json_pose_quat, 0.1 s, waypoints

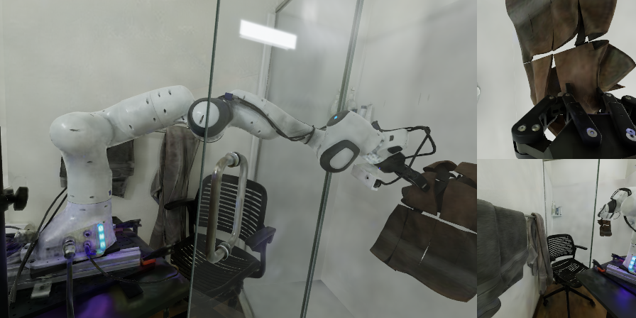R 695 -696 419, 62 -60 -51, 74 66 13, 35. Camera -206 -752 545, 73 66 -15, 68 -73 11
{"arm": {"position": [0.695, -0.696, 0.419], "rotation": [0.473, 0.384, 0.778, -0.152], "gripper": 0.035}}

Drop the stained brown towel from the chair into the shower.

{"arm": {"position": [0.703, -0.697, 0.419], "rotation": [0.474, 0.383, 0.778, -0.155], "gripper": 0.075}}
